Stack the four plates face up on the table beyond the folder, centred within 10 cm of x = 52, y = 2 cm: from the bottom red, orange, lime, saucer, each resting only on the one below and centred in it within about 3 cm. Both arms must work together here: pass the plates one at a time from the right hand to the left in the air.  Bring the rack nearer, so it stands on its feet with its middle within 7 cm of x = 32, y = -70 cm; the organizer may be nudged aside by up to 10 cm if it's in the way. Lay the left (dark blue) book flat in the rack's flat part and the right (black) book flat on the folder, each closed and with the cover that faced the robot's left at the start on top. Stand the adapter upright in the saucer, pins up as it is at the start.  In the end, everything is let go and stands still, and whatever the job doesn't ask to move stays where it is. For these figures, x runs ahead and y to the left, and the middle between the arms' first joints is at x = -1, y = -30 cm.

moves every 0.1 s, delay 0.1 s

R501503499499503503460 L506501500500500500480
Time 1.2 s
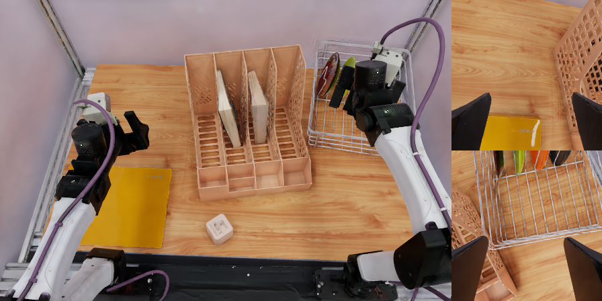C559 R580675390530553579592504462085 L434684379507531595597476500084

R502506499497507506460 L511501500500499501480
R505514497494516514468 L529503501501498502486
R507519497492525522495 L541504502501495503500
R511521496491533528500 L557506504502492504500
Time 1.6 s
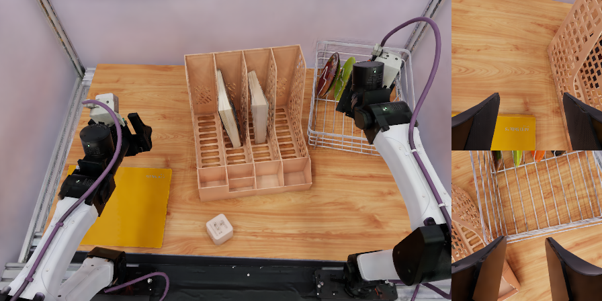C559 R579679389531559575590507457044 L441685378511532594597478497065

R515522493490538531500 L562504507504488505500
R515524490489540533500 L566497512507484505500
R511526488488541534500 L567487517510481503500
R509527488488541535500 L567476523513480500500
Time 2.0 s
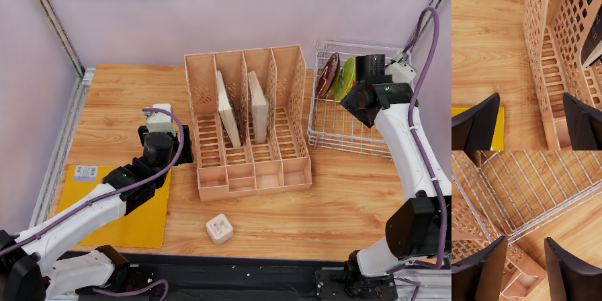C559 R583687389535575557567522429043 L467695376510538592599489494065

R507528487487541535500 L566474525514481498500
R506527487487540535500 L563477525514483497500
R505526487487540535500 L562480525513485497500
R503523489488538533500 L562483525512487497500
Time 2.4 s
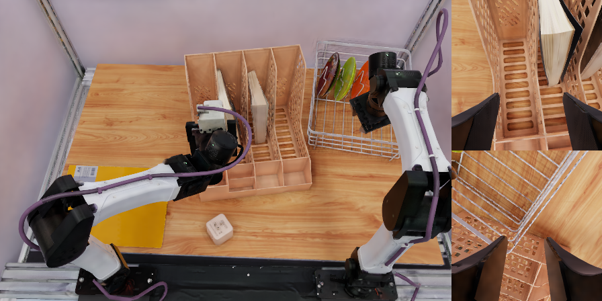C559 R587695387528589537532527409043 L489695380501533595600495501065

R501520490488535531500 L564483526511489498500
R499513492491528524500 L559484524510490498500
R498507494493521519500 L554486522509492498500
R497501495496513512500 L537487516507493499500
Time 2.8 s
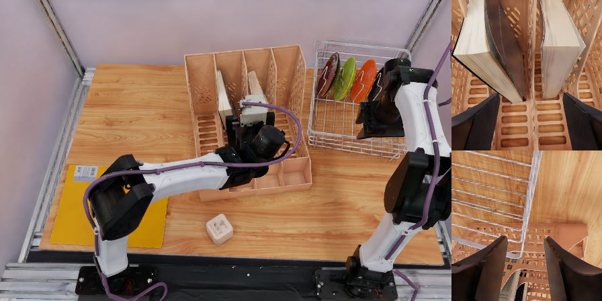C559 R589703385509598518491519402043 L513695388494524597600495507065

R497498496498508507500 L523488511506494500500
R499497497498505504500 L509489506504494500500
R500497497498504503500 L502489503504495501500
R500497497498503502500 L499489501503496501500
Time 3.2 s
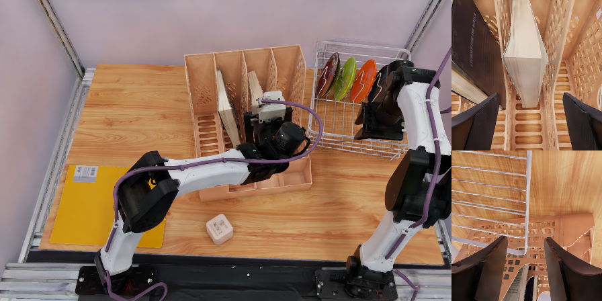C559 R588704385504598517483518403043 L522694392492521598599493510065

R501497497498503502500 L499491500502497501500
R502498497499502501500 L500492500502497500500
R502499498 L500492500502497500500
R501500498 L500493500502498500500
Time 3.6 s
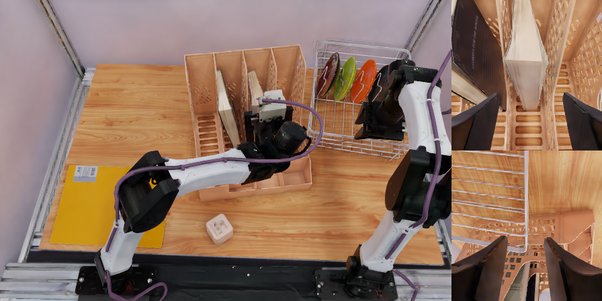C559 R588703384503599516480517403043 L522693392491520598599493511065

L499497499
hold
hold
hold
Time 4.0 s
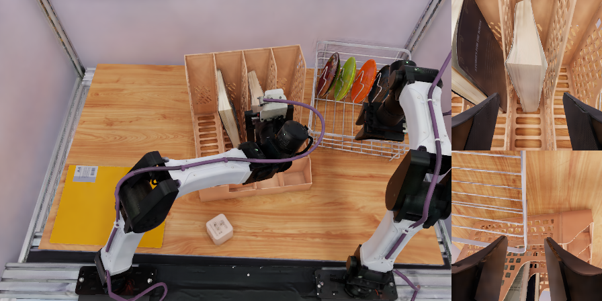C559 R588703384503599516480516403043 L522691392489518598599493513065

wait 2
R501508502 L498498507500500498500
R503515503 L496496514500500497500
R504530505 L495498526500500497500
R505543507 L495499537500501497500
R505541508 L495501540500501497500
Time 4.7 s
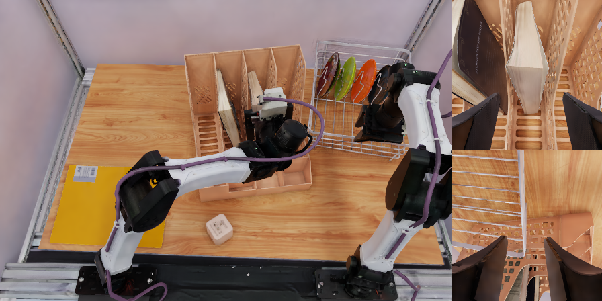C559 R588705384503599515480515403043 L521691393489518598599493513065

R505535510 L497502536500502497500
R504519510 L501500522500503497500
R503509508503500499500 L505496512500503497500
R502505505 L505494506501503497500
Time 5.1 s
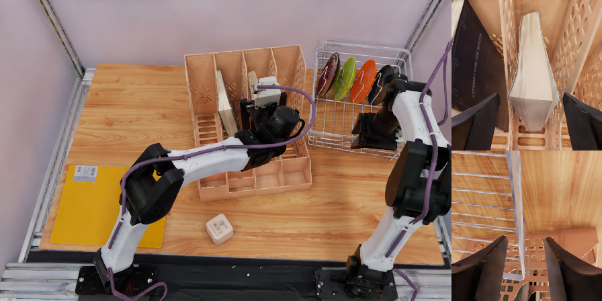C559 R589716385502599514479514403043 L519694403487519597599493515065

R501505502 L504493506501502497500
R501506501500499500460 L503496504500502498460
R501505501500499500460 L503496503500502498460
R501506500500499500471 L502497503500502498460
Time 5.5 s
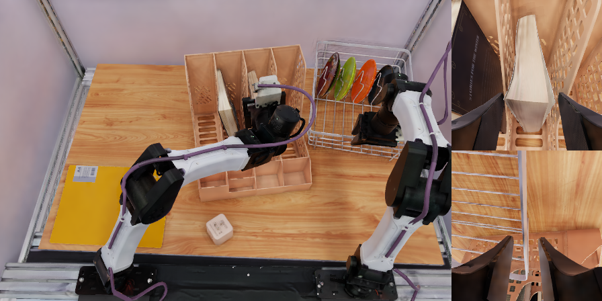C559 R589716386503599515479516403030 L519693403488518598599492514055

R501504502 L502497502500502498460
R501512502 L501498502500501498460
R501519503 L501498502500501498460
R501522503 L501498503
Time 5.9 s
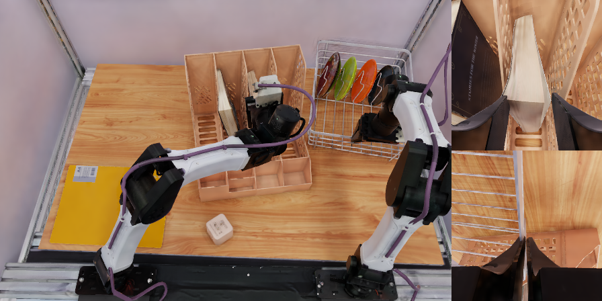C559 R590717385501599515479515403004 L520693403488518598599492514041

R500522504 L501497502
R500522504 L501497502
R500522503 L501497502
R501522503 L500498502
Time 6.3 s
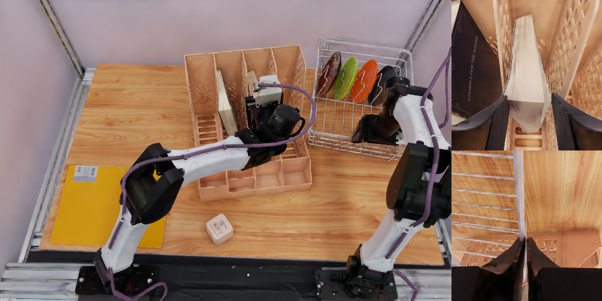C559 R590717385501599517478517404004 L520692403488518598599492513041

R501522503 L501498501
R500522503498499498497
R500522503497499498497 L500498500
R501522503497499498497
R501522503497500498497
R501522503497500498497 L501498500
R501522503497499498497
R502522503497500498497
R502522503497500498497
R501522503497499498497
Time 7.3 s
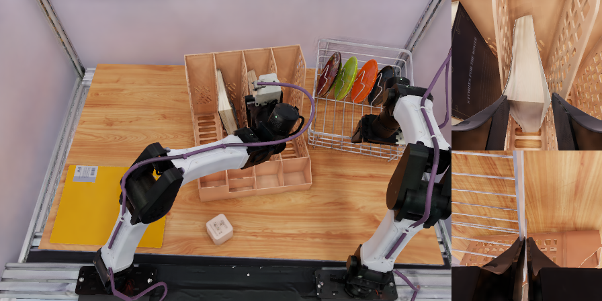C559 R590717385501598517478517404004 L520692404489519598599491513041

R501522503497499498497
R501522503497499498497
R502522503497500498497
R502522503497500498497
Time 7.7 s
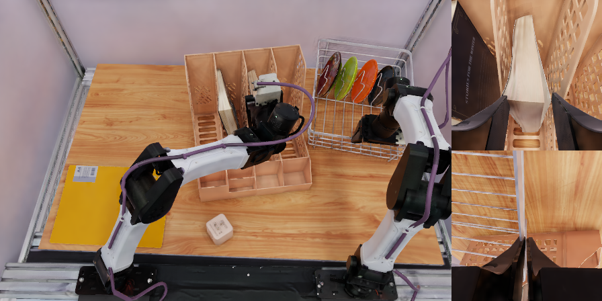C559 R590717385501598517478517404004 L520692404490519598599490512041

R502522503497500498497
R501522503497499498497
R501522495497499498497 L500491495
R502521487497499498497 L501483491500500502490
R502520475497498498497 L502464483500500503490
R502519464496497499497 L503447475500500504490
R507514451493494499497 L504431466501500504490
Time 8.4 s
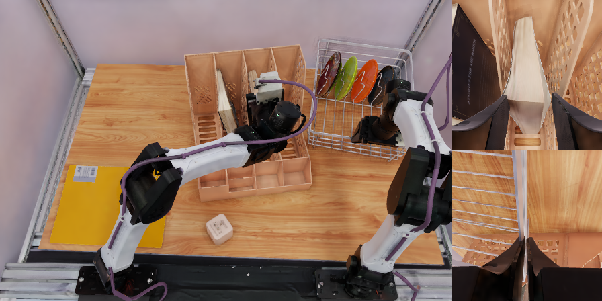C559 R590717385502598522479522405004 L520691404490520597599492512041

R511510437489491499496 L501421461502499504490
R515505427486488499496 L494420455502500505490
R517500423486486499496 L491420451502501504490
R513497421486486499496 L489428439502506505490
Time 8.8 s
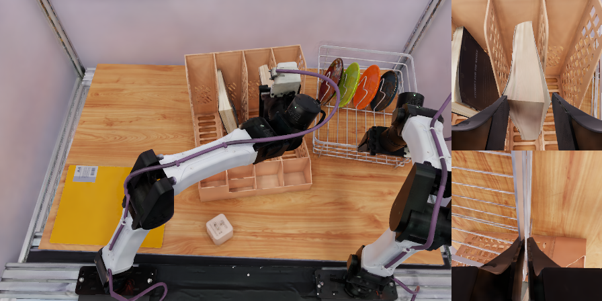C559 R594717376501596527484527405005 L527674394493521598600498508041

R509494420488486499496 L487434430502510505490
R501494421490487499496 L478446427503518507490
R496494423492488499497 L469457430504523509490
R492494426494489500497 L459473437504530513490
